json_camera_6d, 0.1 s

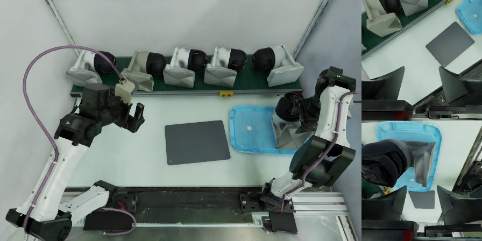R 444 6 863, 19 44 88, -1 90 -44, 75. L -170 -25 796, 44 -28 85, 83 49 -27, 86. Camera 951, -2 -51 -86
{"right": {"position": [0.444, 0.006, 0.863], "rotation": [0.981, -0.079, -0.178, -0.009, 0.896, -0.445], "gripper": 0.075}, "left": {"position": [-0.170, -0.025, 0.796], "rotation": [0.343, -0.825, -0.449, 0.829, 0.491, -0.269], "gripper": 0.086}}

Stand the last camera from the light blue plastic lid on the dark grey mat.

{"right": {"position": [0.447, 0.007, 0.869], "rotation": [0.981, -0.064, -0.182, -0.023, 0.899, -0.438], "gripper": 0.068}, "left": {"position": [-0.170, -0.025, 0.796], "rotation": [0.343, -0.825, -0.450, 0.829, 0.491, -0.267], "gripper": 0.086}}
